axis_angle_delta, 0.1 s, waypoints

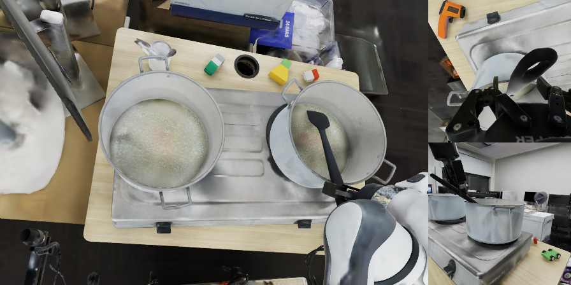R 366 -262 320, 28 -9 -96, 28 96 -1, 68. Camera 306 200 983, 24 -24 -94, -5 -97 23

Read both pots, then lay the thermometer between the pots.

position: -0.1 0.3 -0.1; rotation: 0.28 -0.59 0.76 0.6
